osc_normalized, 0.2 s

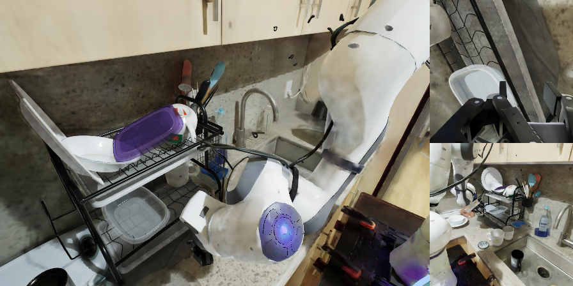R 502 383 156, 69 -10 -72, -61 47 -64, 47. Camera 221 597 638, 57 -64 -52, -75 -66 -1

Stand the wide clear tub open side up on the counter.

[0.051, 0.116, -0.001, -0.091, 0.039, 0.109, -0.07]
